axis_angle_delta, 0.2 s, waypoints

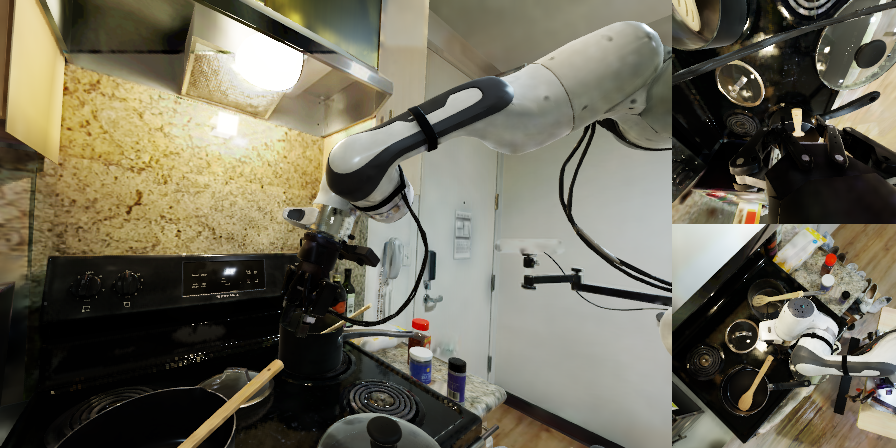R 630 103 197, 19 27 -94, -90 43 -6, 54. Camera 351 498 373, 46 -89 1, -89 -45 5

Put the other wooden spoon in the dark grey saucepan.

position: 0.4 1.8 -1.7; rotation: -0.03 -0.48 0.88 4.0
